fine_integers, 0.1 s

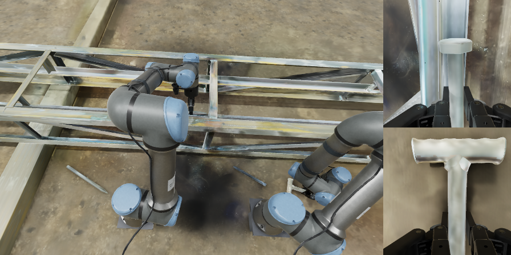R 186 -598 16, 3 10 -100, 96 -29 0, 22. L 512 83 303, -29 -1 -96, 96 3 -29, 18. Camera -182 49 1214, 54 2 -84, 5 -100 1
18583,-59786,1618,-24744,-18317,-1207,2239,51218,8342,30318,-20357,-20963,3160,1841

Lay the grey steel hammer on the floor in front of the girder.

18606,-59903,1803,-24772,-18335,-1232,0,51089,8347,30486,-20281,-20939,3216,1
